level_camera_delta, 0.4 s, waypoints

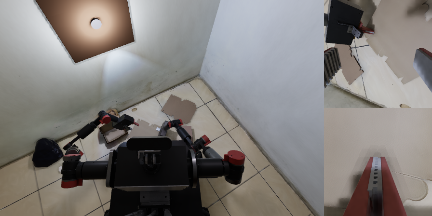R -22 1474 540, -29 95 11, 34 -1 94, 0. L -224 1259 514, 62 79 1, -77 60 -22, 70. Camera 1490, 0 88 48, 100 0 0

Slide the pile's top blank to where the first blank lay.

R499481496500500500500 L500500500500500500501
